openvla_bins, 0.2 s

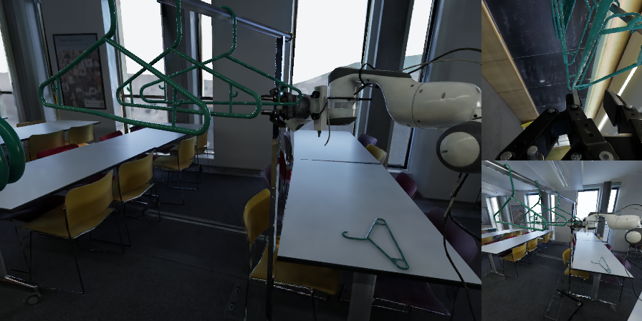R 67 -160 817, -77 8 -63, -1 -99 -12, 32. Camera 710, 1 -96 -28

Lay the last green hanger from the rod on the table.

124 127 122 127 123 128 94
